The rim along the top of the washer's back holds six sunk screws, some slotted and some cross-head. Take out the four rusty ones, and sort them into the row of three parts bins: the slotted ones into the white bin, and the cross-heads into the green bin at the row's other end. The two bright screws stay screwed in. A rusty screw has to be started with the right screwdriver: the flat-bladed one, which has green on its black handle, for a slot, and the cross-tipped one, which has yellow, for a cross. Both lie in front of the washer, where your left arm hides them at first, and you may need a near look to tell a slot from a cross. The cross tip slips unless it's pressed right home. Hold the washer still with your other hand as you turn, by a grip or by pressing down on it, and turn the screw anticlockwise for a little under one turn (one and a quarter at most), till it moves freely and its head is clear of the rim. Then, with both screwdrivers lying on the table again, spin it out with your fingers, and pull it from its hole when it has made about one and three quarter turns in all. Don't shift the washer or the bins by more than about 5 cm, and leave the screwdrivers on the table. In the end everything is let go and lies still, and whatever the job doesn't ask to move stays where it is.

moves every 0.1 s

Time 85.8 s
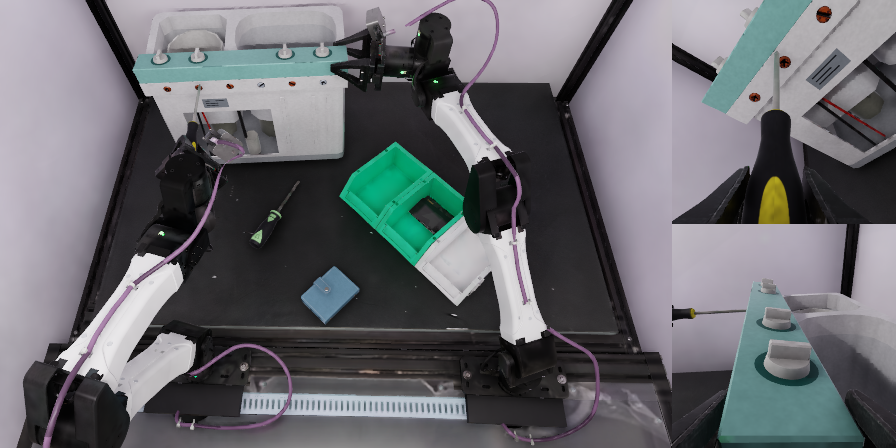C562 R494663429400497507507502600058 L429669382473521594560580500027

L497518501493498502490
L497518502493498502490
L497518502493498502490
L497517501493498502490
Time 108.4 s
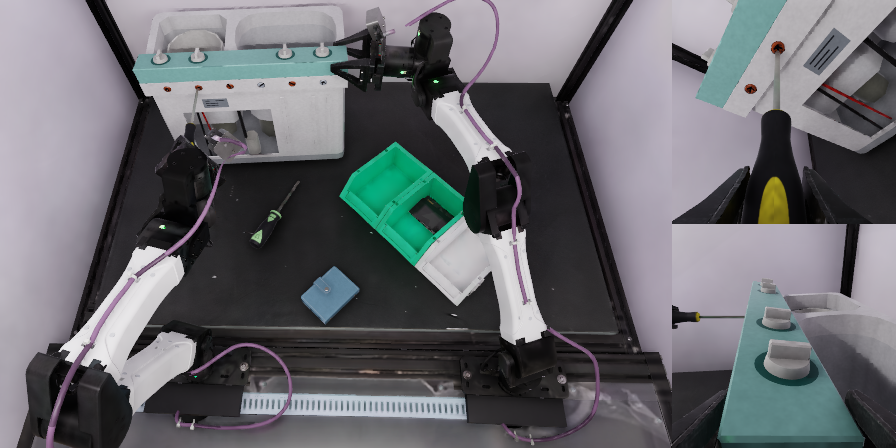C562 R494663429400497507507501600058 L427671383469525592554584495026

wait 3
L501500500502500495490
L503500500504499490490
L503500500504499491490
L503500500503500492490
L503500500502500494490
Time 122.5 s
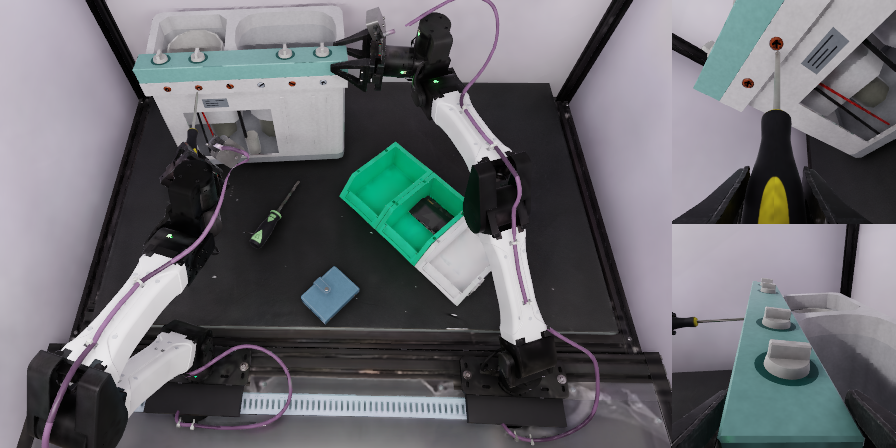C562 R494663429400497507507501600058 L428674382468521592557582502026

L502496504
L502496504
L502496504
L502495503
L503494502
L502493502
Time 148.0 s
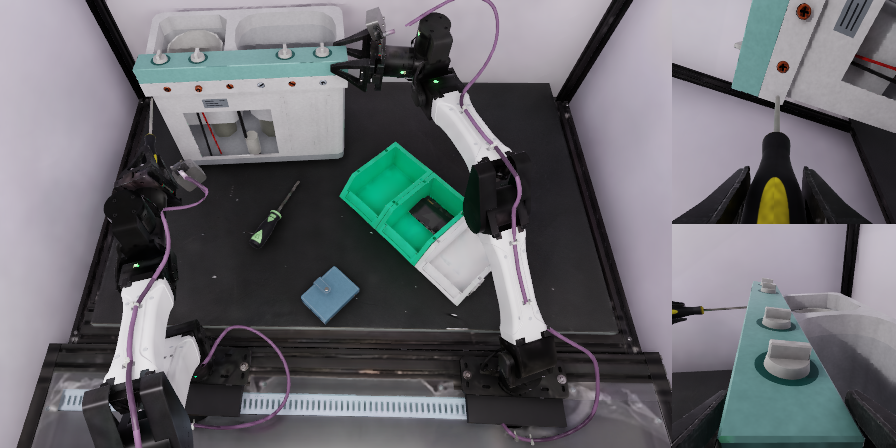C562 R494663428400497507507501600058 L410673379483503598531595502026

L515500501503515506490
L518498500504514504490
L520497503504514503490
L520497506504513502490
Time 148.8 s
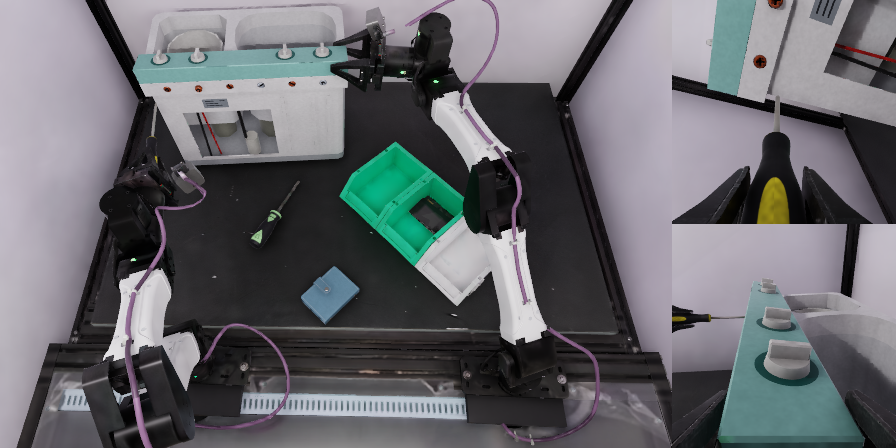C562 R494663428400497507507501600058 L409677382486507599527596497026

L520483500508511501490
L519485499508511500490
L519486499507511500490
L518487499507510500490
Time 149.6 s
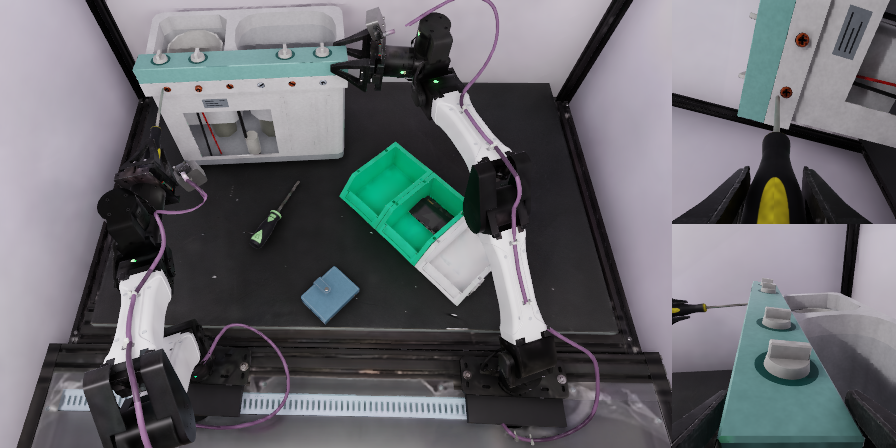C562 R494663428400497507507501600058 L413671381495498600525597503026

L502508500498501498490
L500507500
L499505500
L498504500
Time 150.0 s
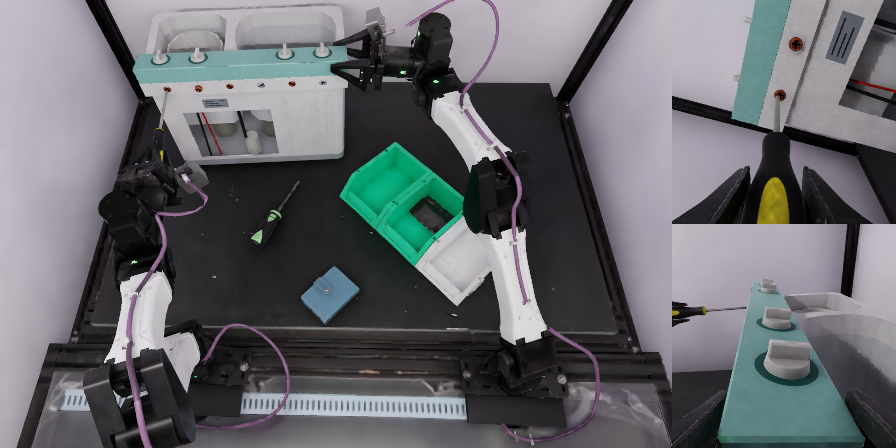C562 R494663428400497507507501600058 L414672381496499600526597502026

L498503500
L498503500
L498502500
L498502500
L498502500
L499502500
L499502500
L499502500
L499502500
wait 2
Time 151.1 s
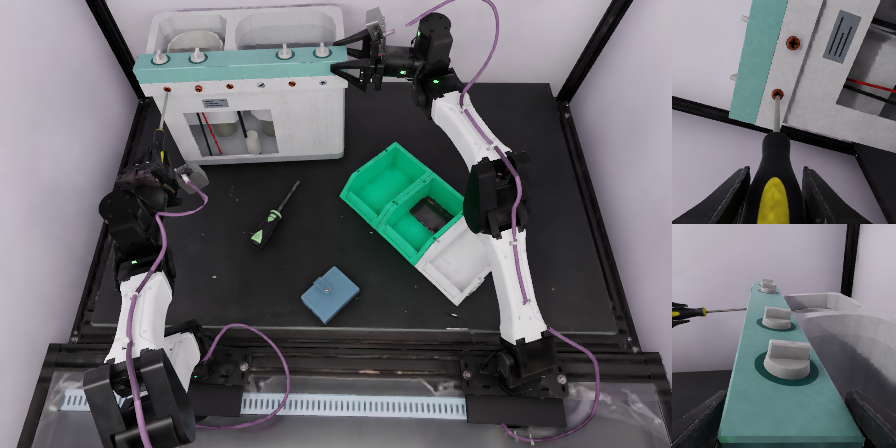C562 R494663428400497507507501600058 L414673381496499600526596502026

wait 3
L499499502
L499498505
L499498505
L500496504
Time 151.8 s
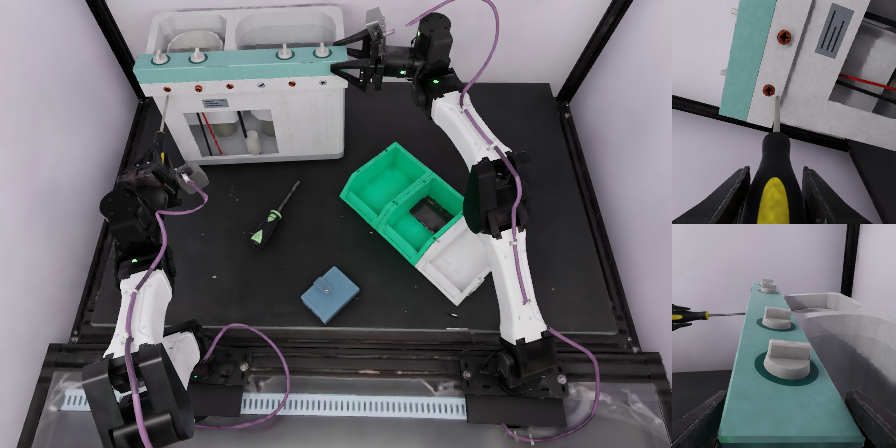C562 R494663428400497507507501600058 L413675382495502600527596499026

L500491502
L501489501
L501489501
L501489501
L501490501
L501490501
L501490501
L501490501
L501491501
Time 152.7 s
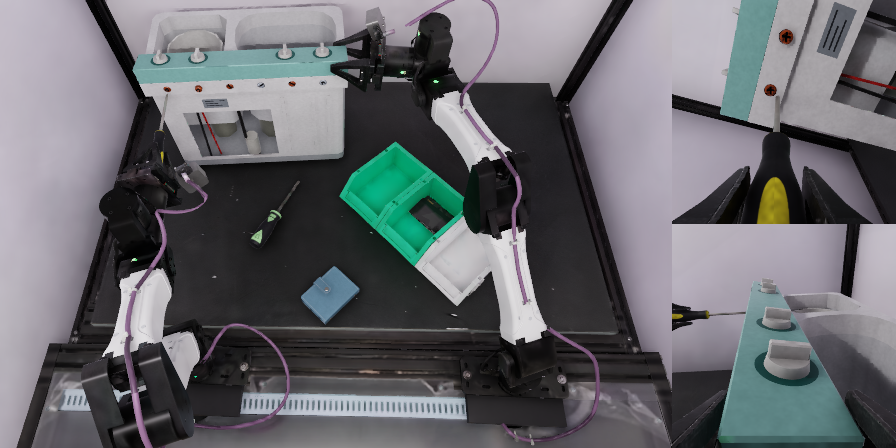C562 R494663428400497507507501600058 L413674382495501600527596500026

L501493500
L501496500
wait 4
L500499500
L501498501
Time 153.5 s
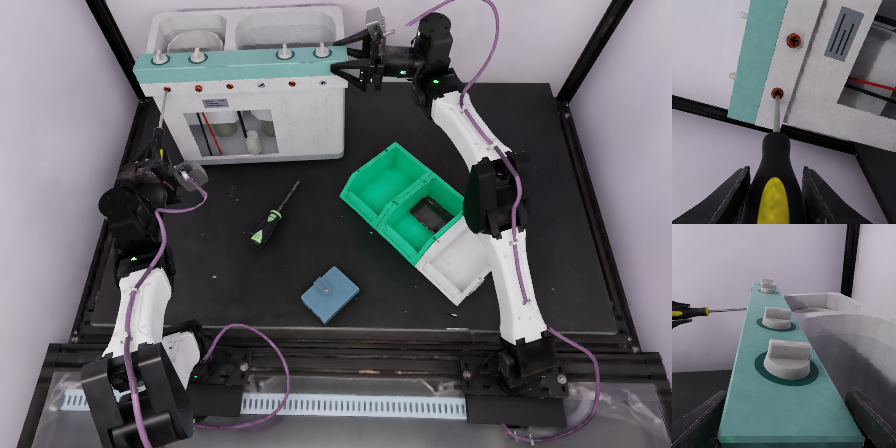C562 R494663428400497507507501600058 L413673383495500600526596501026

L500498504499501500490
L500499506
L499501506
L499501504
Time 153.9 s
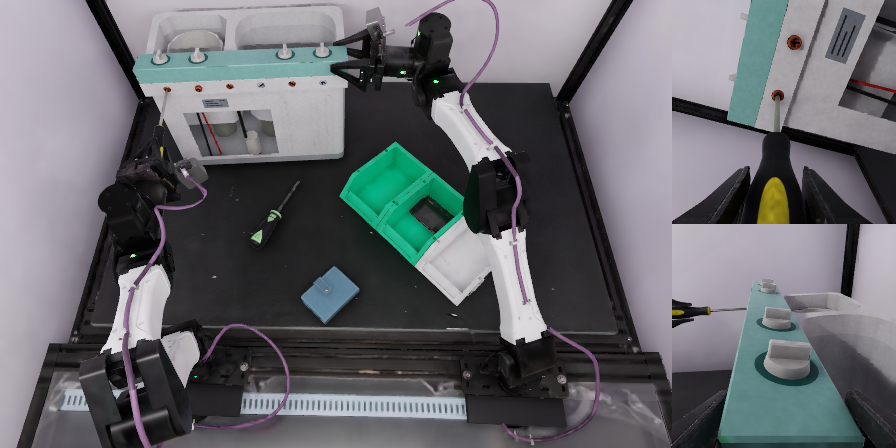C562 R494663428400497507507501600058 L413672384496501600527596501026

L499500502
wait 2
L501500502500499496490
L502500503500498492490
L502500502502499469490
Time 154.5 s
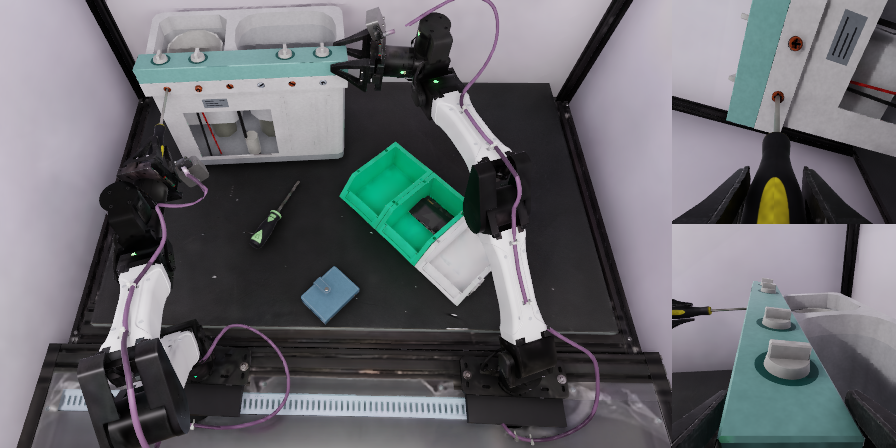C562 R494663428400497507507501600058 L414672384495501600530595501026

L501500501503499447490
L500500501504500429490
L501500501505501419490
L500500500505501413490
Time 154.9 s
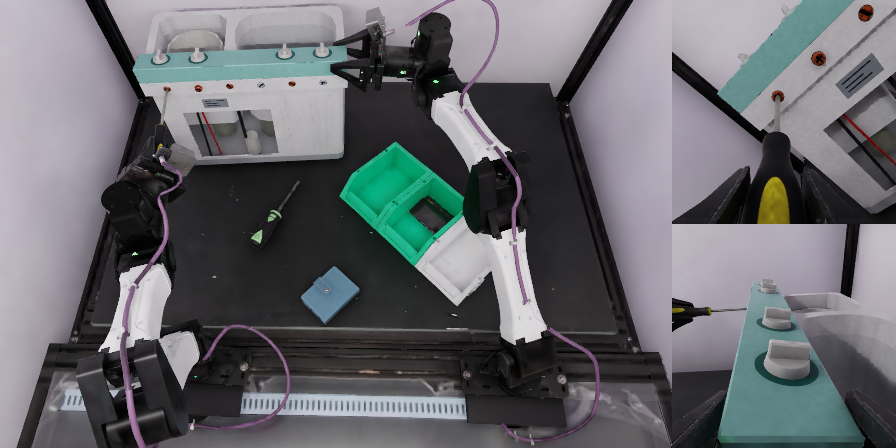C562 R494663428400497507507502600058 L414672384495501600575566504026

L500500500506501409490
L500500500506501405490
L500500500506501402490
L500500500506501398490
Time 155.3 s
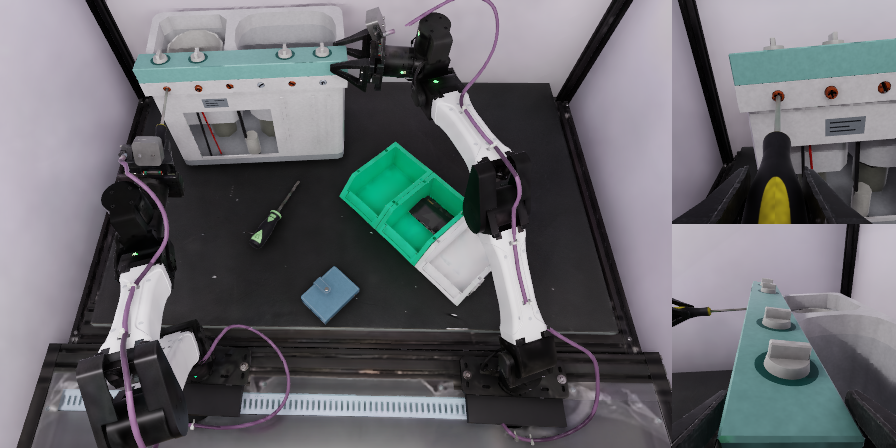C562 R494663428400497507507502600058 L414672384495500600600502505026

L500501500506501394490
L500501500506501391490
L500501500506501388490
L500501500507501384490
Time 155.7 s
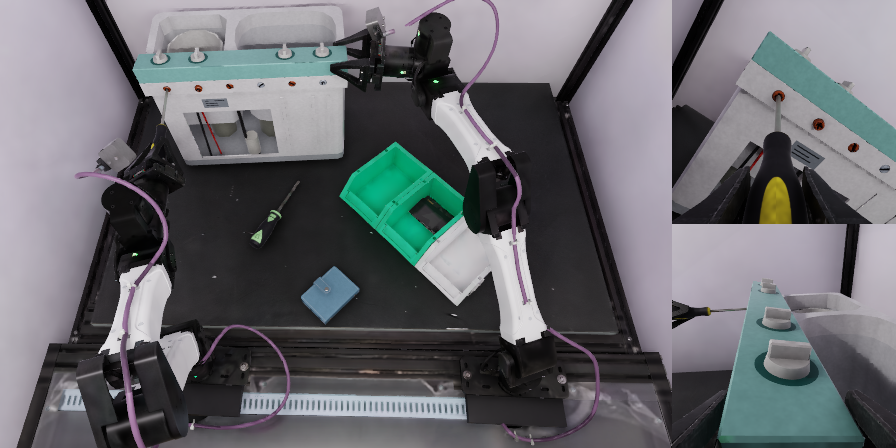C562 R494663428400497507507502600058 L414672384494500600577436504026

L500501500507501382490
L500501500507501379490
L500502500507501375490
L500502500506501396490
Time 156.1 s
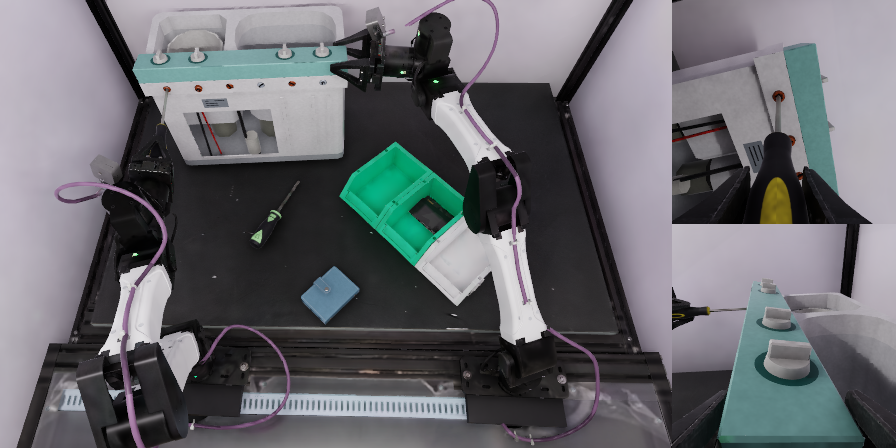C562 R494663428400497507507502600058 L414672384494500600517401501026

L500502500504500417490
L500502496503500443490
L501502492502500470490
L501502490500499489490
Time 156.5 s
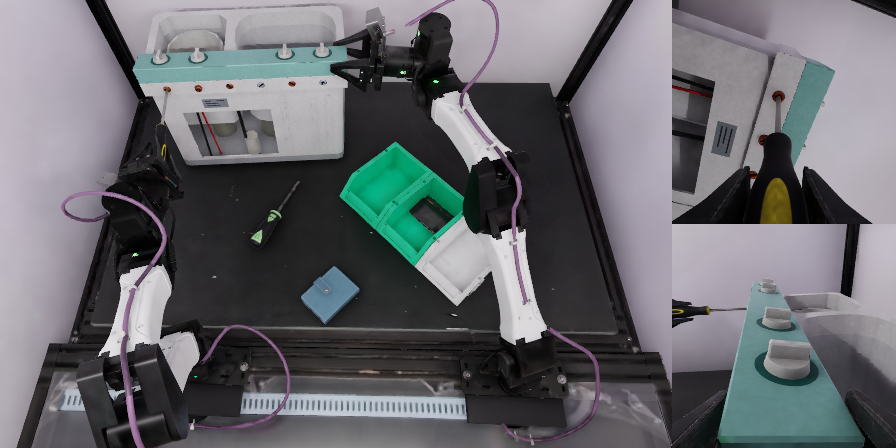C562 R494663428400497507507501600058 L414672384493500600471404498026

L501503488500499499490
L501503485500499504490
L501505486500499508490
L501507487500499511490
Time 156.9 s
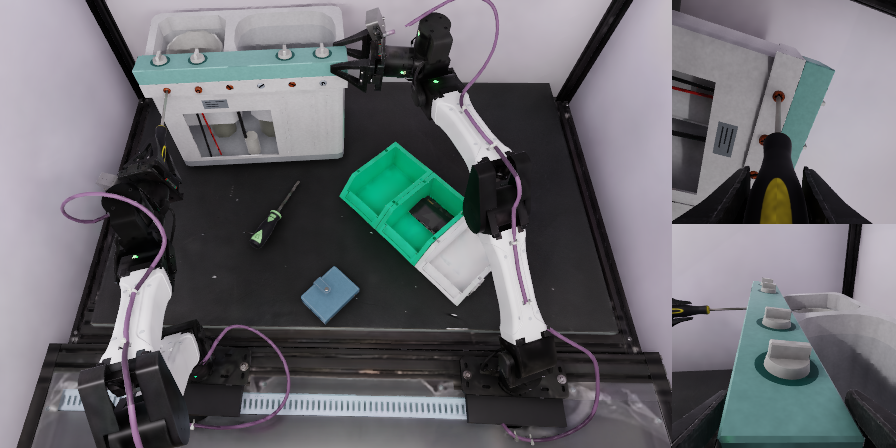C562 R494663428400497506506501600058 L414672382493500600474404498026

L502507489499499532490
L500509494496499553490
L499516498493498569490
L499519499492497578490
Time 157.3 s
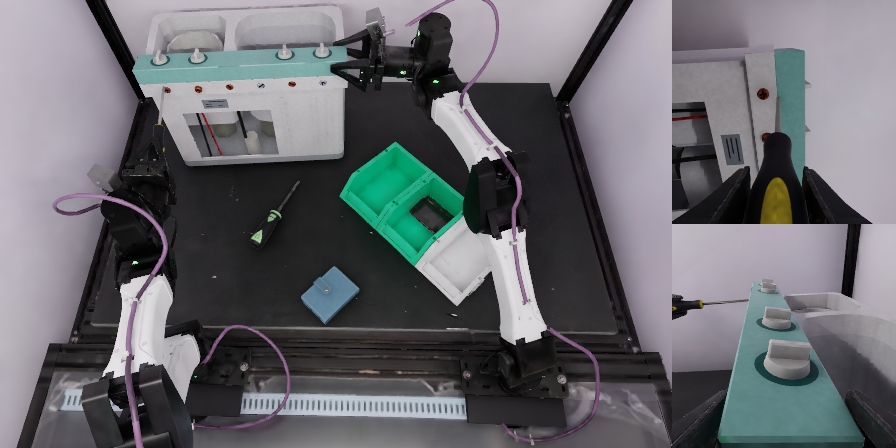C562 R494663428400497506506501600058 L415669380493496600516401497026

L500519500491497583490
L500519500491497585490
L500520500491497586490
L500519499491497587490
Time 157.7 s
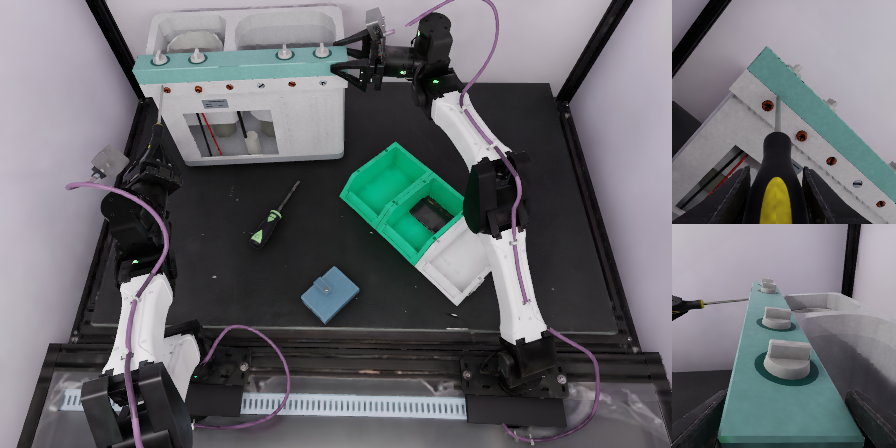C562 R494663428400497506506501600058 L414668381493495600580440503026

L500519499491497587490
L500520499491497588490
L500520500491497587490
L500520500490497587490
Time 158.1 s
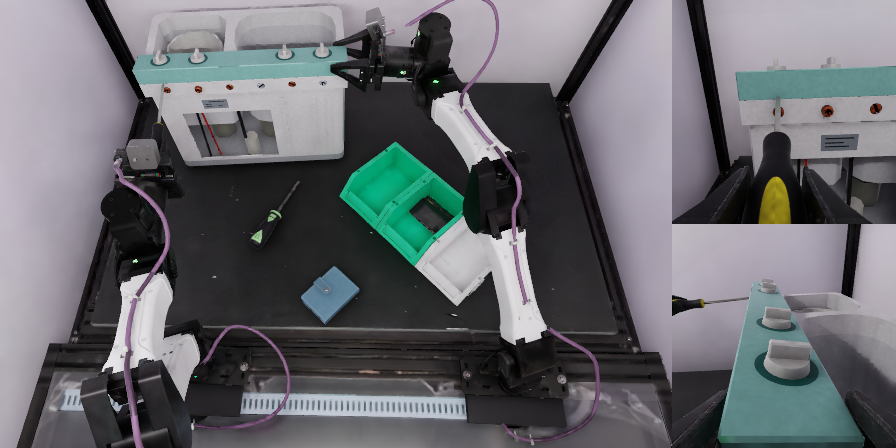C562 R494663428400497506506501600058 L415668381494495600598516507026

L499521500490497587490
L499520499490497587490
L499520499490497587490
L499519500490497587490
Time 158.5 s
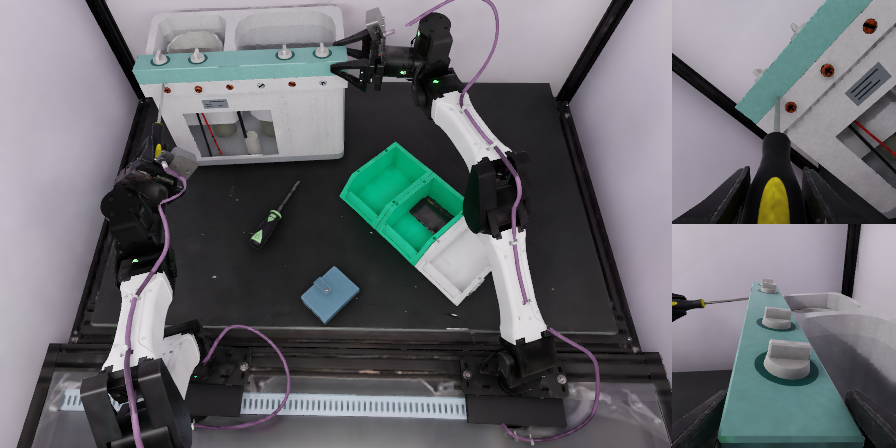C562 R494663428400497506506501600058 L415668381494495600556582507026

L499519500491498563490
L499519500492499540490
L499519499494500521490
L499518499494500510490
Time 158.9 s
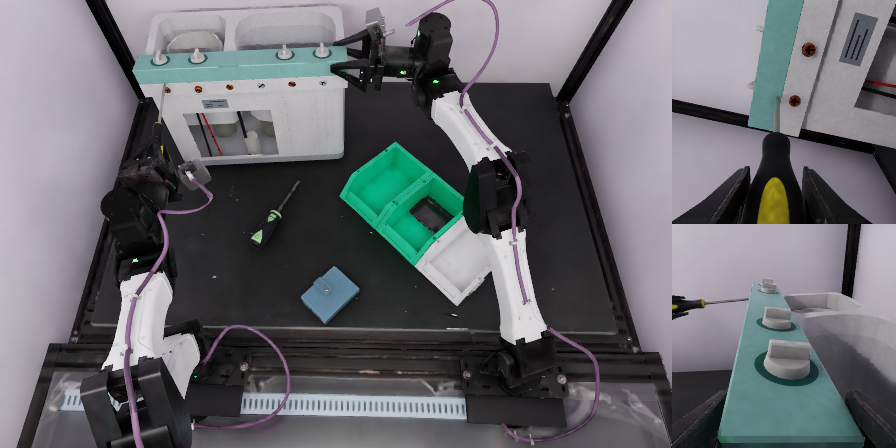C562 R494663428400497506506501600058 L415668381494496600518598505026

L499518499494500505490
L499518499495500503490
L499518499495500501490
L499518499495500499490
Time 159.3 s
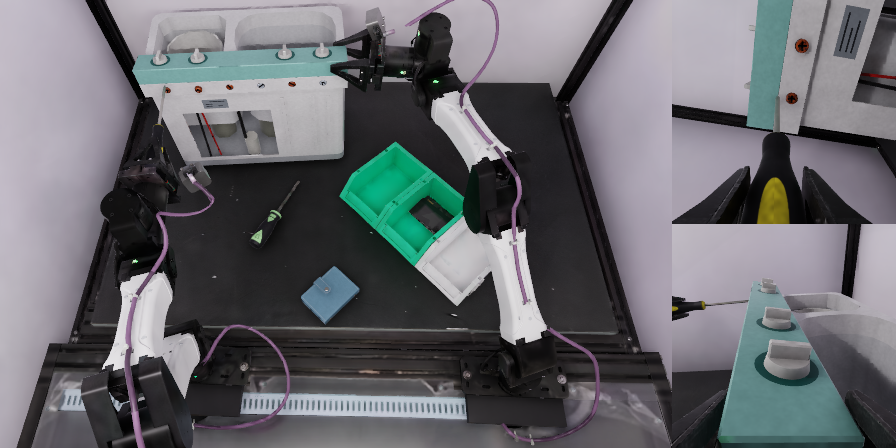C562 R494663428400497506506501600058 L415670381494497600513599503026

L500515500496500498490
L500508500497500498490
L500503500
hold
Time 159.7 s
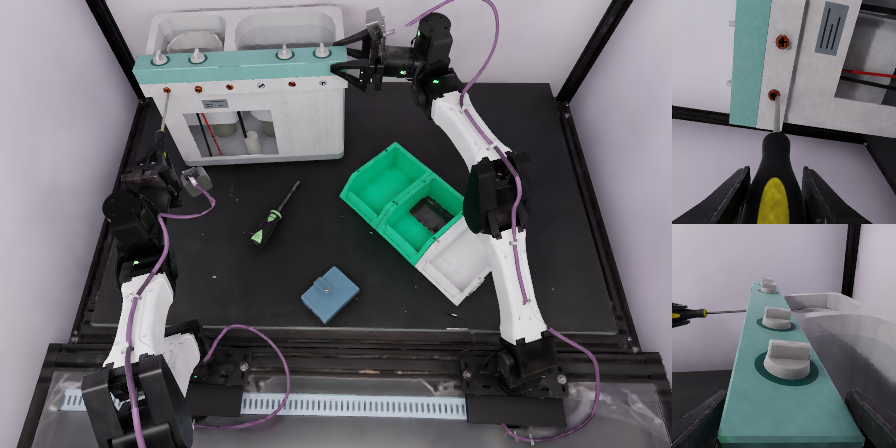C562 R494663428400497506506501600058 L414673381494501600514599500026

hold
L500497500
L500497500
L500497500
L500497500
L500497500
L500497500
L500497500
L500496500
L499494501
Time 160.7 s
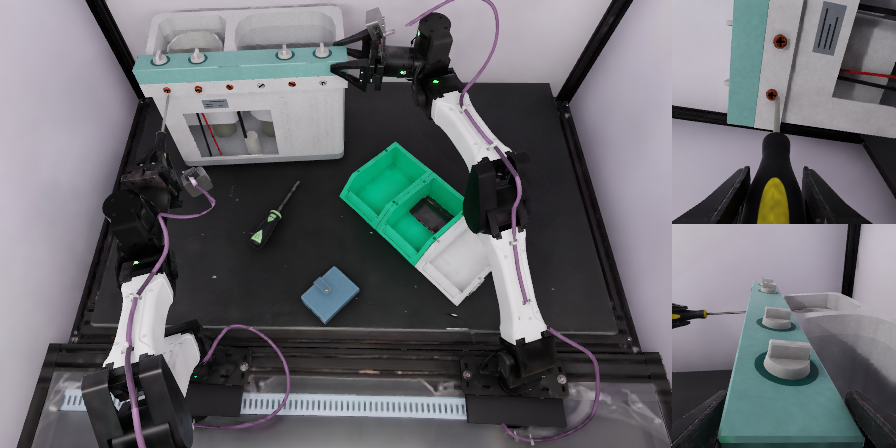C562 R494663428400497506506501600058 L414674381494502600515599499026

L499495501
L499495501
L499495501
L499495501
L499495501
L499495501
L499495501
L499495501
L500498501
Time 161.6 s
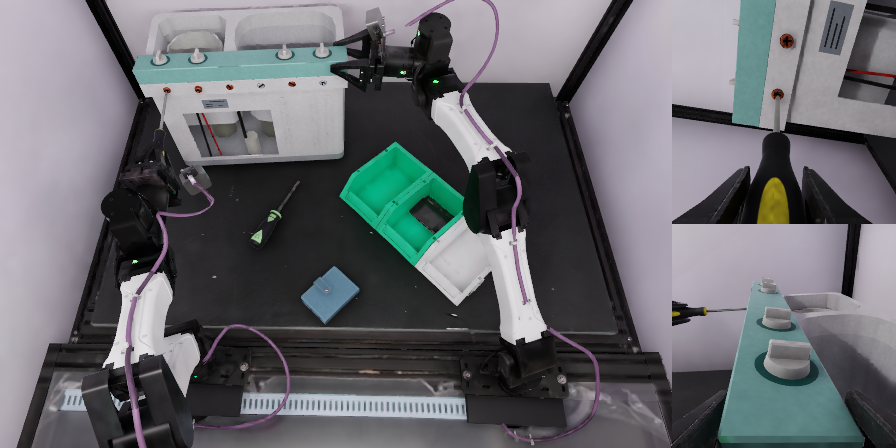C562 R494663428400497506506501600058 L414672381494500600515599500026

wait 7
L500500500
L500499501
L500499504
L500498506
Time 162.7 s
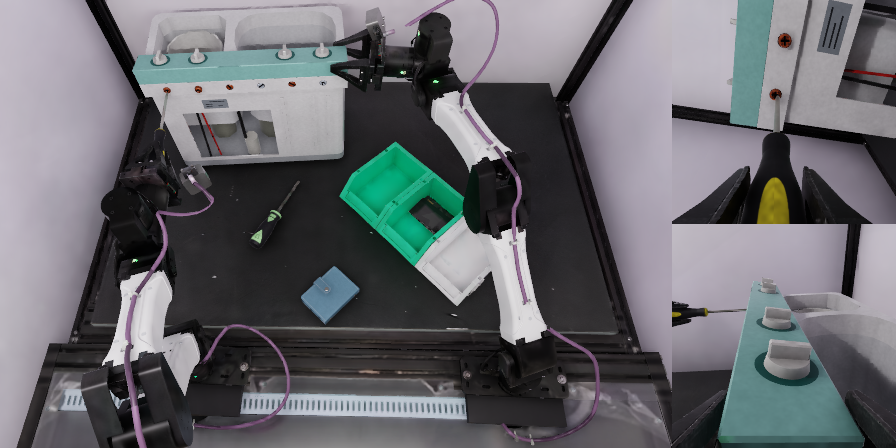C562 R494663428400497506506501600058 L414673382494501600515599500026

L500497506
L499497503
L498498501
hold
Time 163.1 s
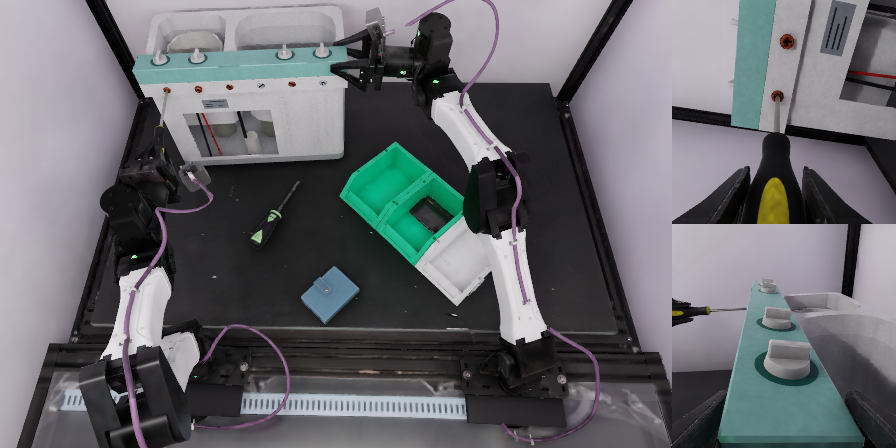C562 R494663428400497506506501600058 L414672383495501600515599500026

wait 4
L499499501501500496490
L499500502501500493490
L499500502502501470490
L500499501503501449490
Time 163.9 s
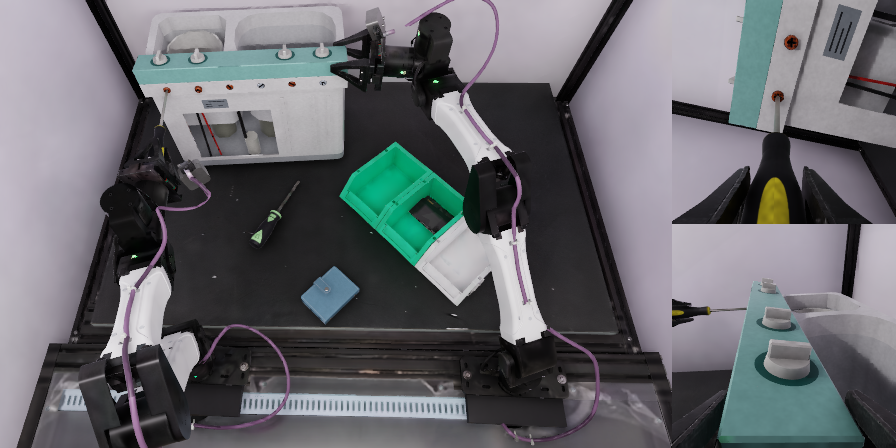C562 R494663428400497506506501600058 L414672383495501600526596501026

L500499500505501431490
L501498500506501421490
L500499500506501414490
L499499500506501411490
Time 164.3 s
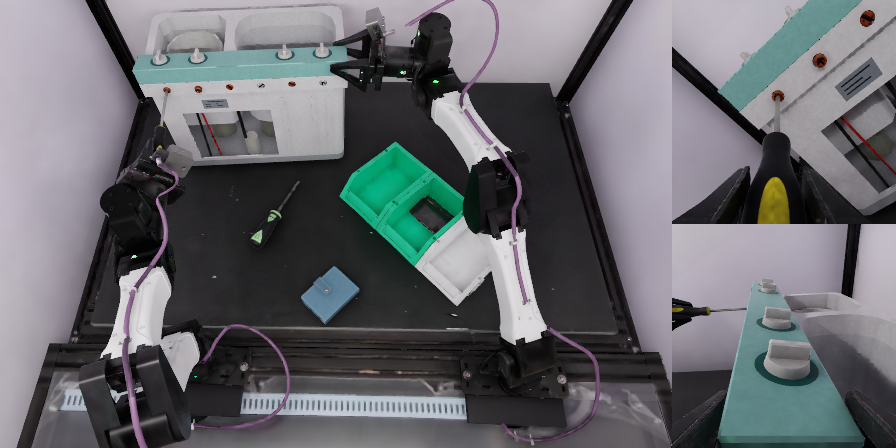C562 R494663428400497507506502600058 L414672383495501600579561504026

L499499500507501408490
L499499500507501408490
L499499499507501409490
L499498499507500410490
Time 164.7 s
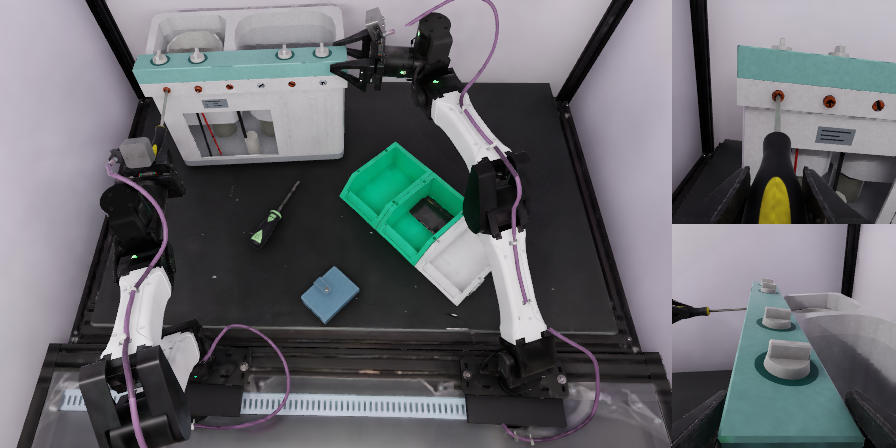C562 R493663428400497507507502600058 L414672383495500600598481505026

L500498499507500412490
L499500499506500413490
L499501499506500413490
L499501499506500413490
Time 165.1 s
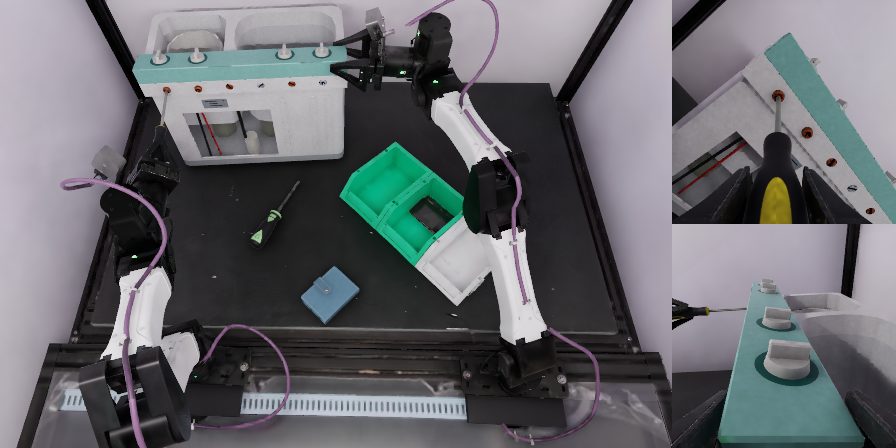C562 R493663428400497507507502600058 L414672383494500600553415503026

L499502500505500413490
L499502499505500414490
L500502500504499437490
L500502500502499460490
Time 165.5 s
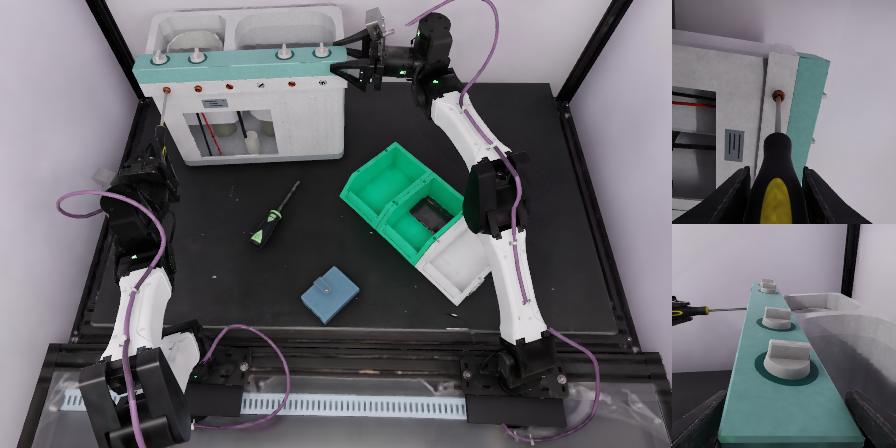C562 R493663428400497507507502600058 L414672383494500600484401499026

L500502500501499480490
L499502500501499490490
L499502500501499495490
hold
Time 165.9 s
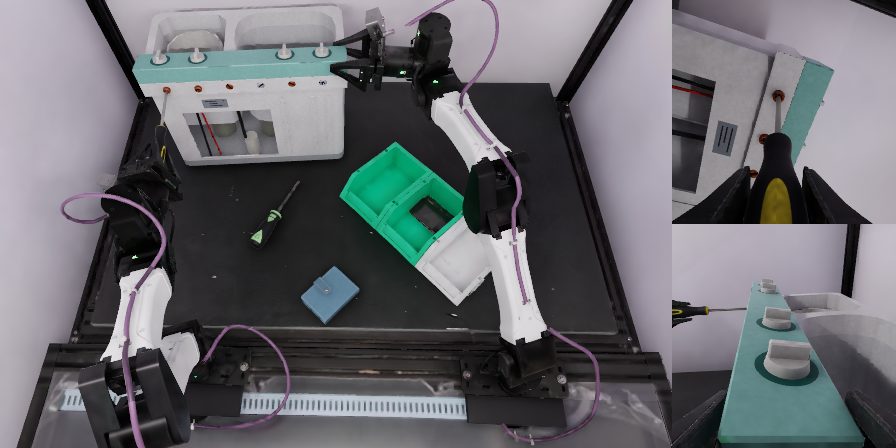C562 R493663428400497507507502600058 L414672383493500600472404498026

hold
hold
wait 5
L501500495500499509490
L502500490500499517490
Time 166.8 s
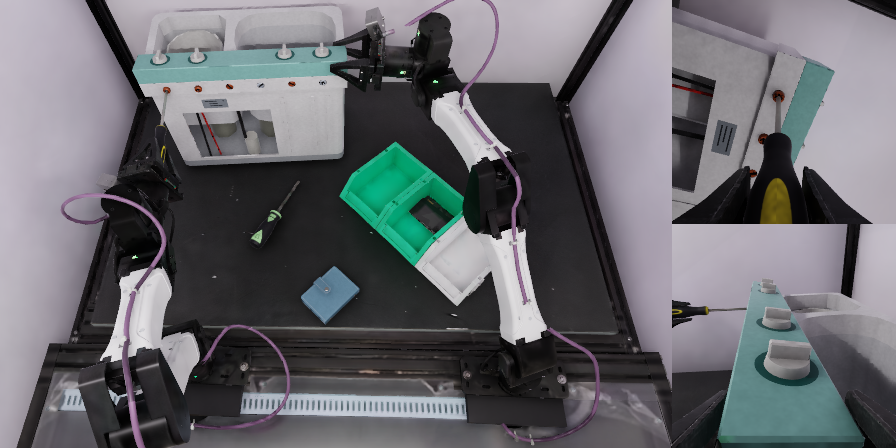C562 R493663428400497507507502600058 L414672383493500600472404498026

L502500486499499520490
L502500483499499521490
L501502485499499521490
L501509490498500520490
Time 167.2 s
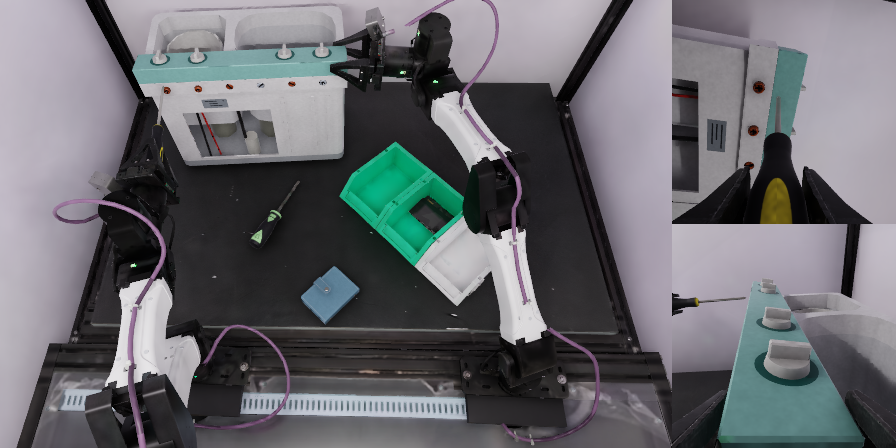C562 R493663428400497507507502600058 L415667379493495600488401494026

L500518495494499538490
L499521498492498557490
L501518498491498574490
L501516498491498583490
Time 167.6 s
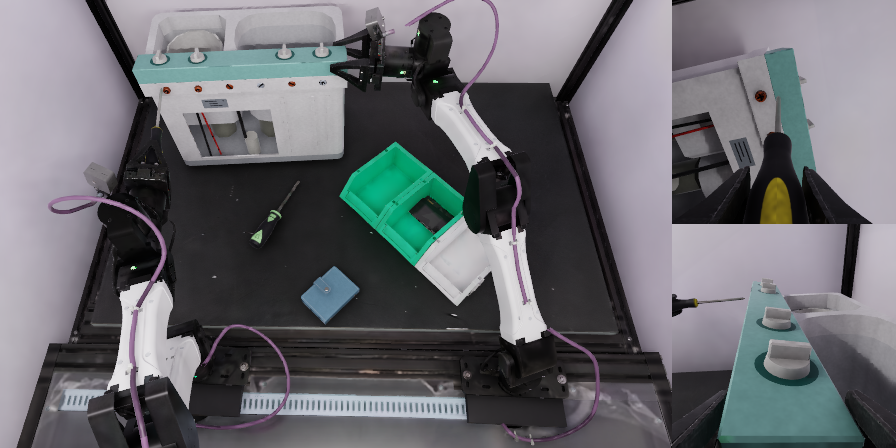C562 R493663428400497507507502600058 L414668378493495600533406498026

L502525491488500570490
L502533485485501554490
L503543482482500540490
L504551482480500533490
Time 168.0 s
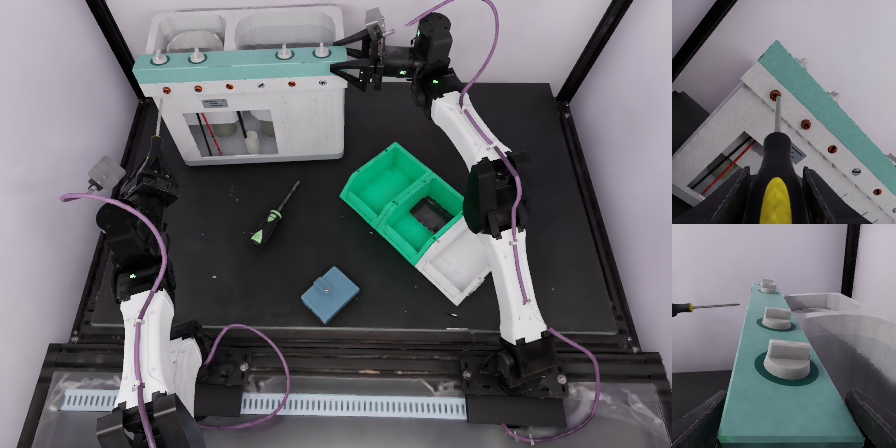C562 R493663428400497507507502600058 L414670374492500600575434506026

L504562490478498528490
L502567494477495526490
L502571499477493524490
L499569500478490524490
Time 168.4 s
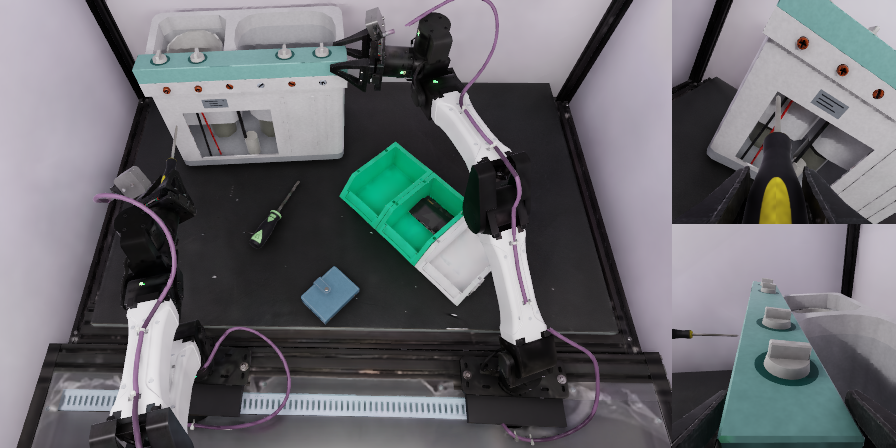C562 R493663428400497507507502600058 L417685373490516598587453516026

L495567501479488524490
L493562501481488524490
L490539499488490519490
L489530499491491518490
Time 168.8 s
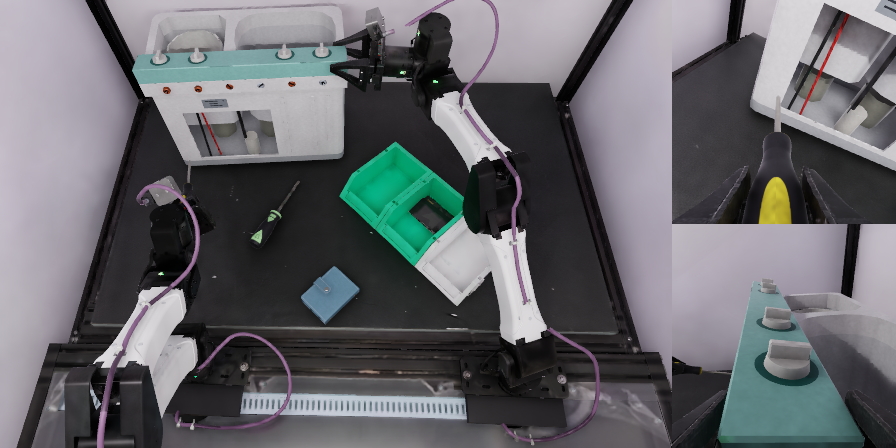C562 R493663428400497507507502600058 L419704374480535591591473531026

L490524499494492516490
L494526500493493516490
L495524497494495512490
L493519496495495511490
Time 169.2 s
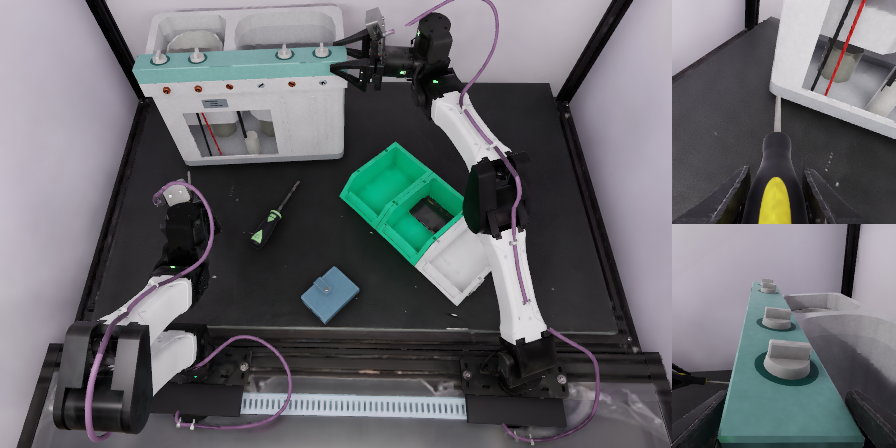C562 R493663428400497507507502600058 L418712375472541587592485536026

L493511496497496510490
L495513497496497510490
L497516496495498509490
L496512496496498508490
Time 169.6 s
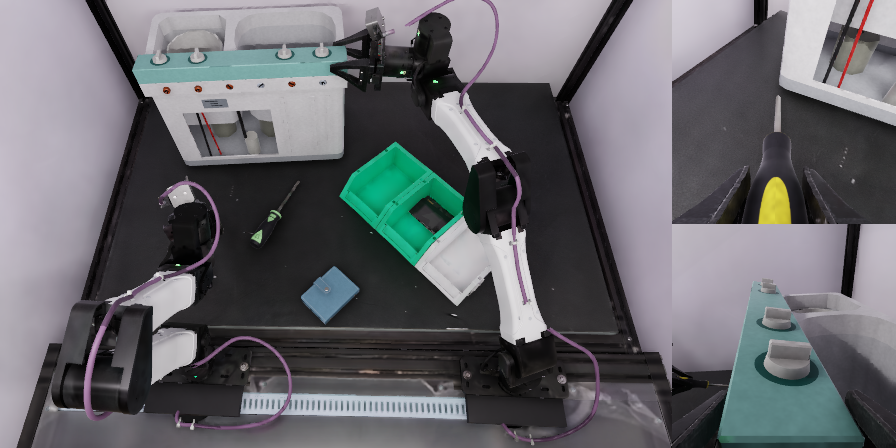C562 R493663428400497507507502600058 L418715376468542585592491539026

L496511496497498507490
L497511496497498507490
L497511496496498507490
L497510496496499507490
